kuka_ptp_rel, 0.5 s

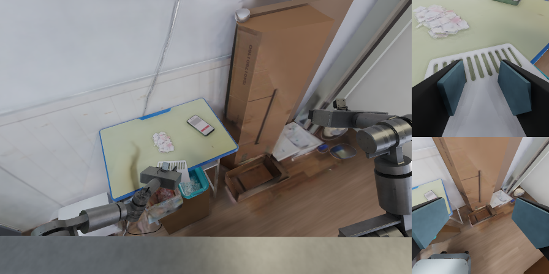R joints 129 -88 70 104 -1 -93 -159, 542 -399 374, 76 0 -65, -1 -100 -2, 82. L joints -103 -96 146 -34 75 27 -109, 530 174 21, 75 -17 -64, -22 -97 0, 40. Torso joints 111. Base. Camera 73 0 851, 62 0 -79, 0 -100 0

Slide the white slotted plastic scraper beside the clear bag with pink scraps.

L: GRIP(40.8)
SET_base({forward -11.7, left 22.2, turn_left -0.01})
